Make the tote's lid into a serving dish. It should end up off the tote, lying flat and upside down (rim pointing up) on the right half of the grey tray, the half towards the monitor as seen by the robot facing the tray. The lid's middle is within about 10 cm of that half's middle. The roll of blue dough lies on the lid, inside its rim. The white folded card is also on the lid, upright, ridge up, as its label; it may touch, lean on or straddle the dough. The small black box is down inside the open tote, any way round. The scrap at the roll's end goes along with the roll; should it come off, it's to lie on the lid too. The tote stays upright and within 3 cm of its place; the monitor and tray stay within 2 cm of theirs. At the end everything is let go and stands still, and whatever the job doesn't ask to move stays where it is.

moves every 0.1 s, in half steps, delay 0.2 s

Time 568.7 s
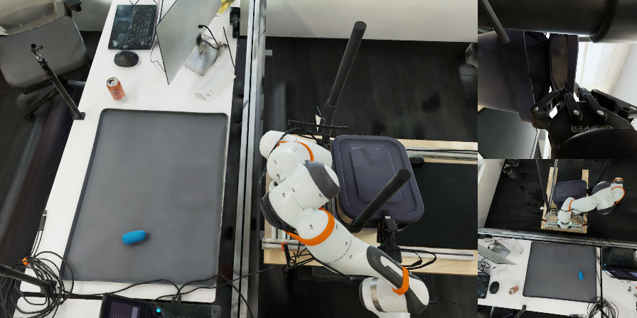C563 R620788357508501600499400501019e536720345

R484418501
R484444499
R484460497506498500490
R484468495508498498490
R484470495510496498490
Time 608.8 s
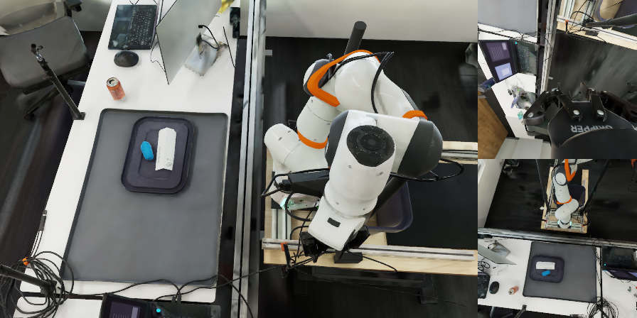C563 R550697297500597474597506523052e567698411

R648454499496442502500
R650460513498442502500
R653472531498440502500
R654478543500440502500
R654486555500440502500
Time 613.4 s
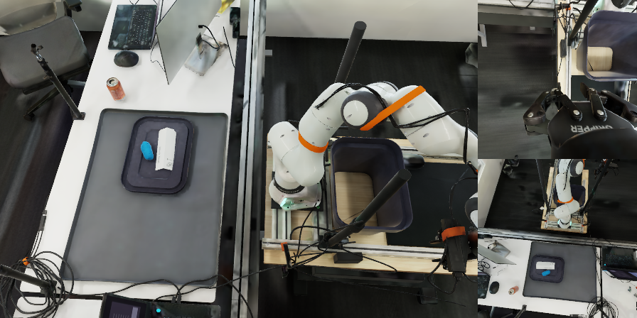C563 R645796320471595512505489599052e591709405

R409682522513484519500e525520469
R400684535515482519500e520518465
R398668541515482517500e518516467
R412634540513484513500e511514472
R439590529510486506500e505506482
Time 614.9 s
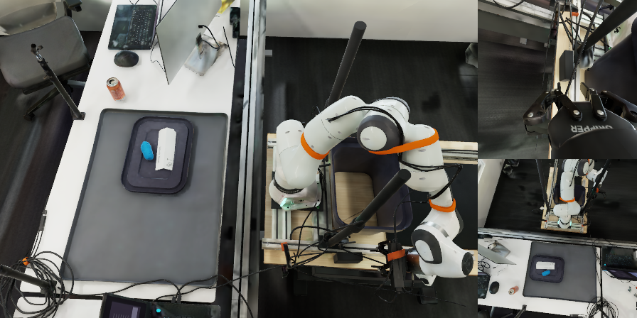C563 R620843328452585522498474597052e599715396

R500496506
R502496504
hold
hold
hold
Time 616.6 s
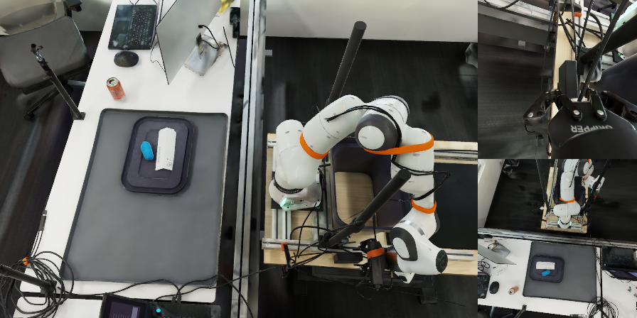C563 R607854332452585521499475597052e598714396

R504518498502504498460
R506516496502504498461
R506516498504504498469
R506516498504504498471
R506516498504504498471
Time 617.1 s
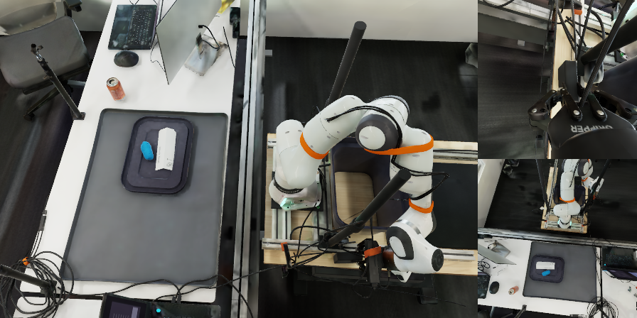C563 R606855332452585521499475597029e599715396

R506516498502502498471
R506516498
R506516498
R506516498
R506516498
R510486494
R516456491
R523418487
R527384487
R522382493
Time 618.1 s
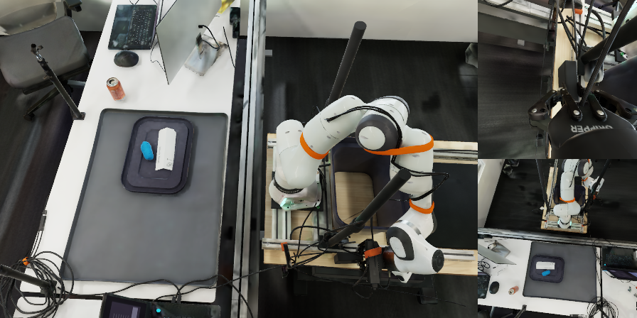C563 R607853331453586521500476597029e597714396

R516394499
R506426504
R498450508502504504490
R494466508502504506490
R492474508502504506490
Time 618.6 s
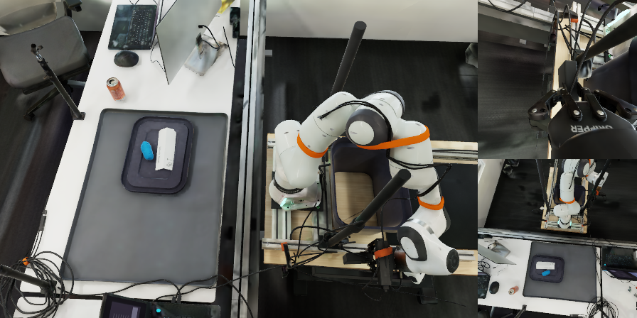C563 R611840329455587522498475597029e592709396

R492474506502502508490
R492476506500502506490
R496478504
R500482502
R502488502
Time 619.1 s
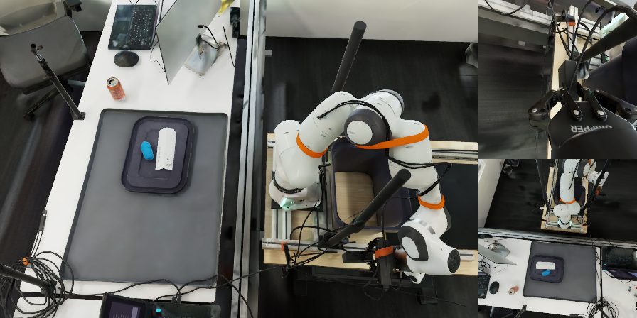C563 R610838329453586523500474597029e590708396

R500494500
hold
hold
hold
hold
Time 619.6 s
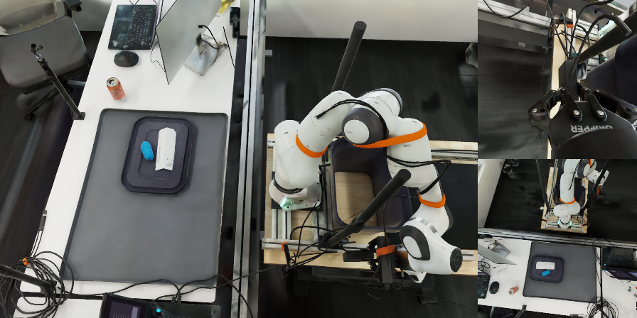C563 R610836330454586523500474597029e588707397

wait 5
R514480501
R528456499498500502490
R554410499494502502490
R576372496490504500490
R594340496488504497490
R604324497488504495490
R602320501488502495490
R598324505488500497490
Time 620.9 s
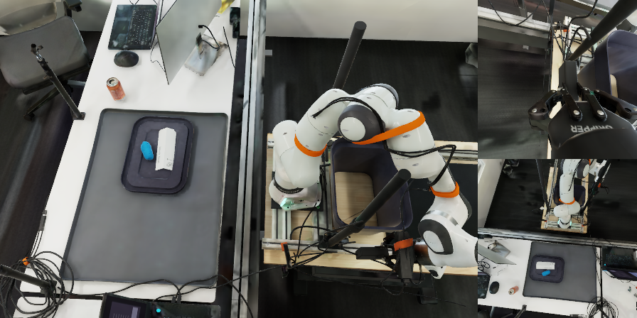C563 R623817329452586518501480598029e585705398

R579346532490490500490
R563368559490482500490
R537404606494466500490
R515430643496452500490
R494452674500442498490
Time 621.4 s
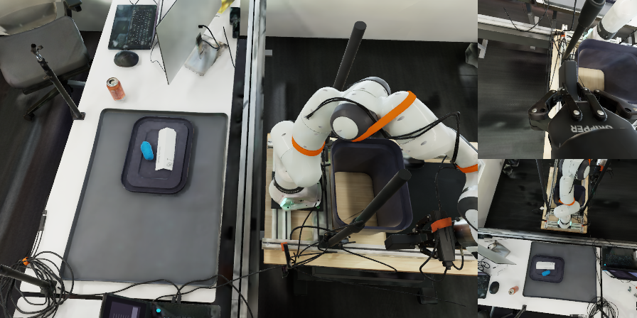C563 R637789336451587509493487599029e576701399

R481468695504436494490
R467490695508432492490
R459502684510430492490
R449534654510426494490
R444562630508422494490
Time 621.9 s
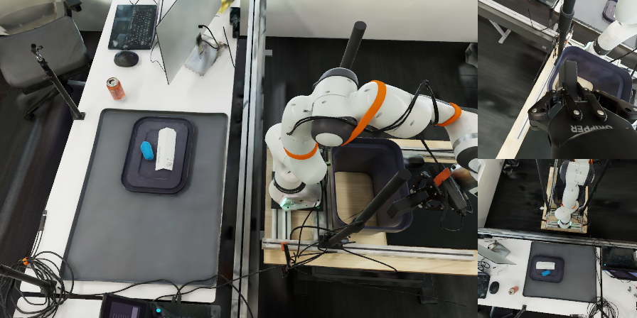C563 R636783368450586487455488589029e557696394

R440604593506418494490
R439636571508412494490
R440662549510416496490
R440676537510422496490
R451686524510436496490
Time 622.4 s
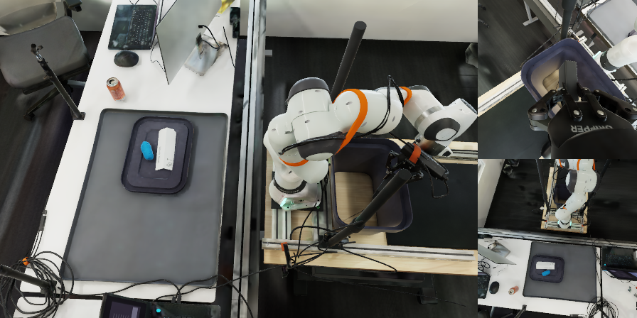C563 R626799386461585465419487557029e545696386

R461692516510448498490
R472686509510462500490
R482680499506472502490
R492652494502480502490
R500626490500484504490
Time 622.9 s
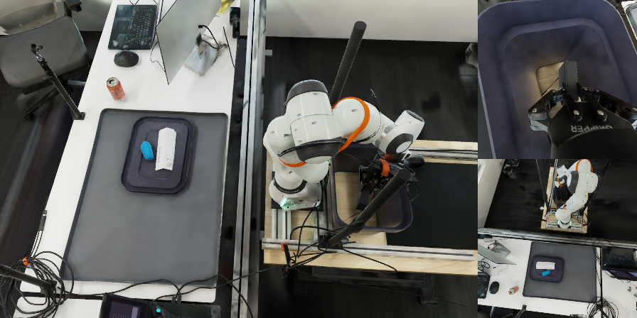C563 R618832389475588460406487531029e547696388

R506596490498488504490
R508576490498490504490
R508560494500494502490
R508552498
R508538500504498502527
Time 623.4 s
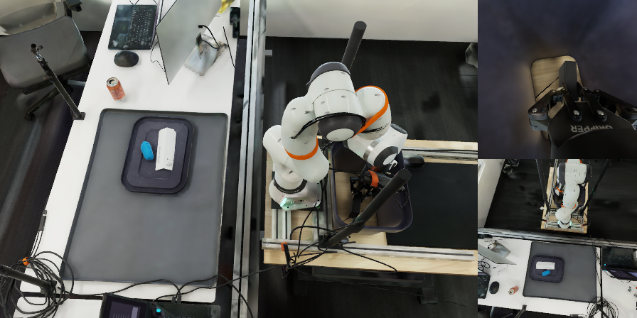C563 R617850387477587456404487524028e562696402

R508526502504498502527
R510516502504498502527
R510510504504498500519
R510510506506500500510
R508510506
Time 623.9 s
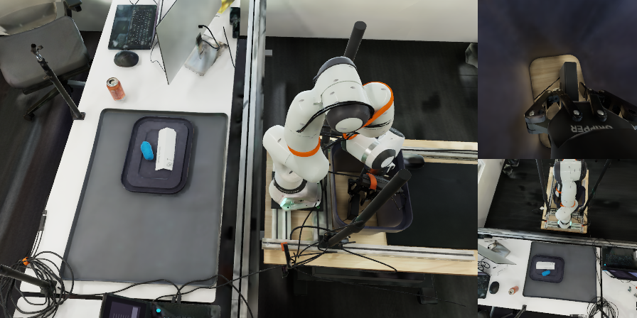C563 R617853387477586455404487524054e567697407

R506510504
R504506500
R502504498
hold
hold
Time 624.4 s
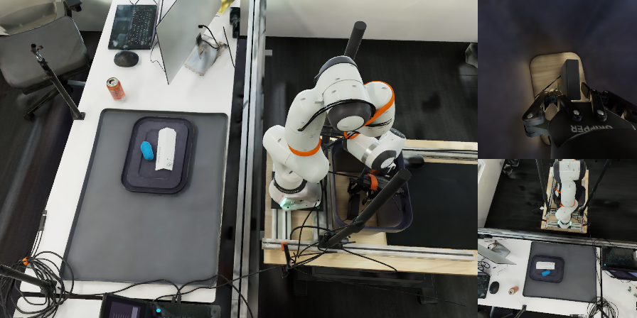C563 R618854387477587457404486523055e568697408

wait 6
R500474504
R502448506
R506404510
R508366510
R511332517
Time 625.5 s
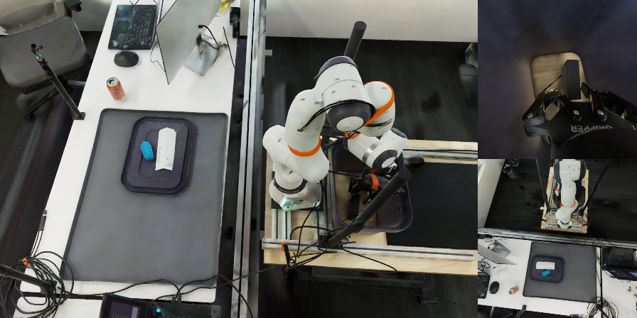C563 R618851388476587457404485524055e564697404

R511310519
R511304517
R511304513
R508330506
R504354504
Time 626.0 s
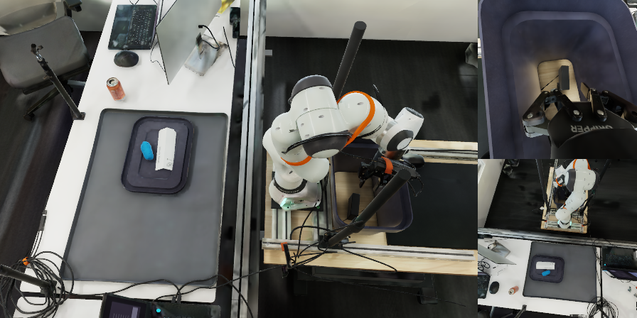C563 R622821393476587458404485523055e546696386

R498396498
R496424494
R492454490494502502500e489506485
R493472486494502502500e494504490
R493480488494502502500
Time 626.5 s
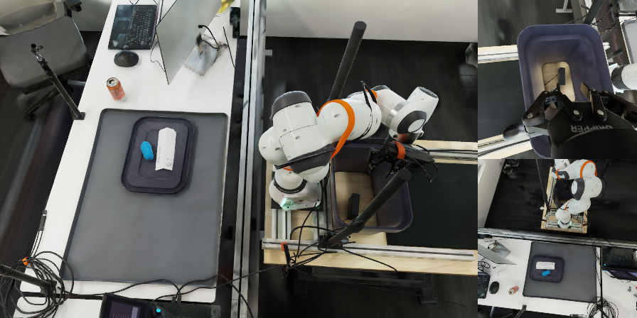C563 R624803395478589460403486522055e536699378

R493484488494502502500
R495484488494502502500
R495484488494502502500
R499486488
R500490492
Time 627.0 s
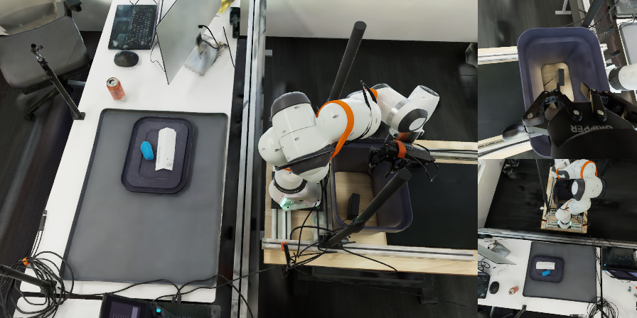C563 R623801394477588459404485522055e536699377

R500496494
R500498494
R500500496
hold
hold
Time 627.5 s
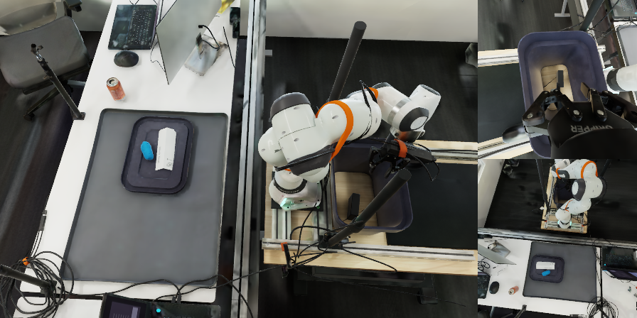C563 R623800393476587458404485523055e535699377

hold
hold
hold
hold
hold
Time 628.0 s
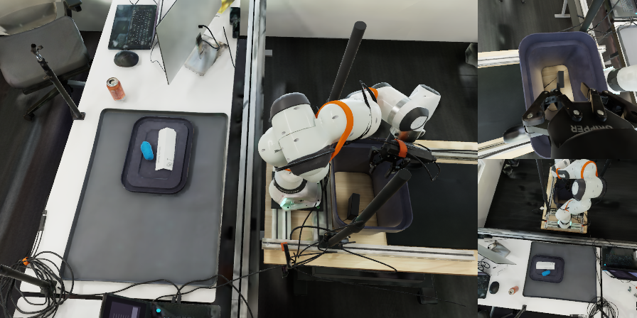C563 R623800393477587457404486523055e535699377

hold
hold
hold
hold
hold
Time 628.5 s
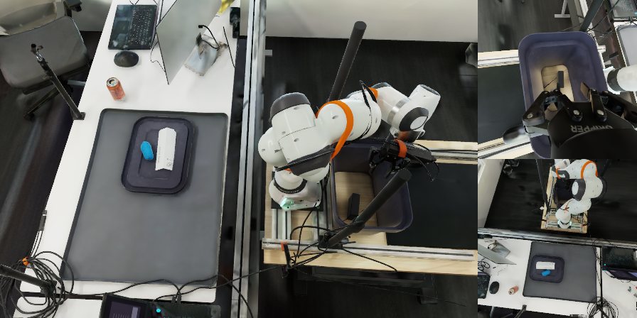C563 R623800393476587457404485523055e535699377

hold
hold
hold
hold
hold
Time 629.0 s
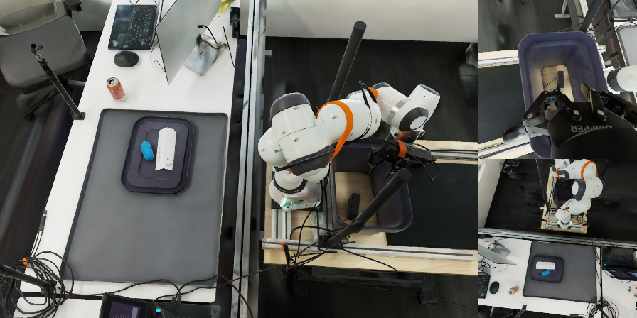C563 R623800393476587457404485523055e535699377

done
